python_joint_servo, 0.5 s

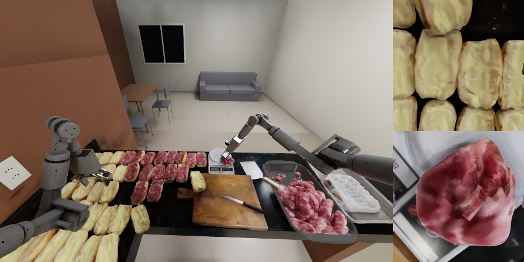R joints -41 74 71 -64 49 82 -18, 680 -196 87, 24 24 -94, 72 -69 0, 80. L joints 43 91 -98 -109 -22 149 -29, 428 442 159, 3 2 -100, 1 -100 -2, 81. Torso joints 309. Base. Camera 54 1 695, 83 -1 -55, -1 -100 0
right.servo_j([-0.707, 1.295, 1.241, -1.119, 0.862, 1.427, -0.314])
right.gripper.move(0.080)
left.servo_j([0.755, 1.587, -1.703, -1.894, -0.376, 2.595, -0.507])
left.gripper.move(0.081)
torso.move(0.309)
base.move(0.000, 0.000, 0.000)

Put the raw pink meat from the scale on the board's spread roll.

right.servo_j([-0.721, 1.307, 1.249, -1.064, 0.858, 1.370, -0.353])
